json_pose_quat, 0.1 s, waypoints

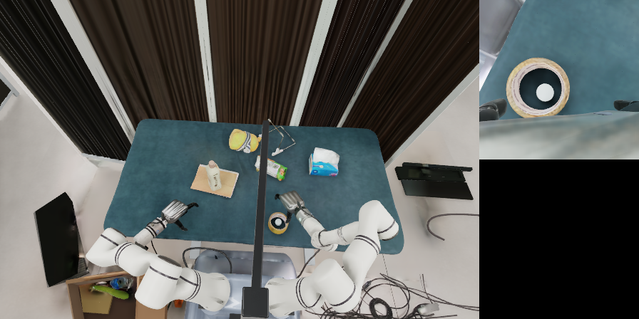R 378 -147 107, -10 39 -92, 91 40 7, 105, tips -21 60 147, -26 155 145, -30 75 86, -44 81 72, -61 76 63. L 330 268 76, -3 -67 -74, 91 -33 26, 102, tips 10 62 149, 17 155 151, 27 75 91, 37 80 75, 56 79 69. Camera -118 17 1271, 55 3 -84, 6 -100 0
{"right": {"position": [0.378, -0.147, 0.107], "rotation": [0.149, -0.530, -0.823, -0.141], "gripper": 0.105, "thumb": [-0.021, 0.060, 0.147], "index": [-0.026, 0.155, 0.145], "middle": [-0.030, 0.075, 0.086], "ring": [-0.044, 0.081, 0.072], "little": [-0.061, 0.076, 0.063]}, "left": {"position": [0.330, 0.268, 0.076], "rotation": [0.296, 0.789, 0.496, -0.208], "gripper": 0.102, "thumb": [0.010, 0.062, 0.149], "index": [0.017, 0.155, 0.151], "middle": [0.027, 0.075, 0.091], "ring": [0.037, 0.080, 0.075], "little": [0.056, 0.079, 0.069]}}

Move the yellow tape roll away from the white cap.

{"right": {"position": [0.366, -0.143, 0.096], "rotation": [0.123, -0.532, -0.831, -0.107]}}
